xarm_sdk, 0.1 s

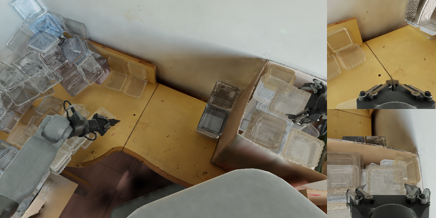R 272 -492 436, 50 -9 -86, 61 -67 42, 88. L 541 31 118, 17 -72 -67, -97 -23 0, 0. Camera 99 -9 1080, 40 -15 -90, -35 -94 0
right.set_servo_cartesian([272.1, -492.2, 436.4, 154.0, -16.1, 49.8])
right.set_gripper_position(834)
left.set_servo_cartesian([541.1, 31.3, 117.9, 179.9, -47.9, -76.7])
left.set_gripper_position(0)

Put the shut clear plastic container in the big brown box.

right.set_gripper_position(850)
left.set_servo_cartesian([541.0, 31.4, 117.8, 179.9, -47.9, -76.6])
